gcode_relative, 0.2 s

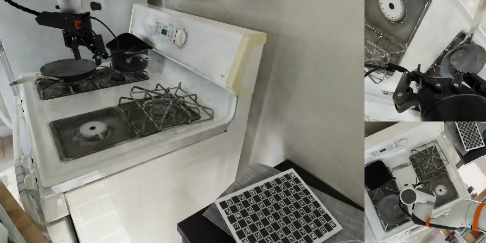R 483 306 132, 9 6 -99, -29 96 3, 89. Camera 70 -466 410, 66 53 -53, 65 -76 4

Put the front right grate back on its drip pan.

G91 G1 X4.4 Y-25.2 Z1.7 A0.1 B0.6 C-1.1 S49.2
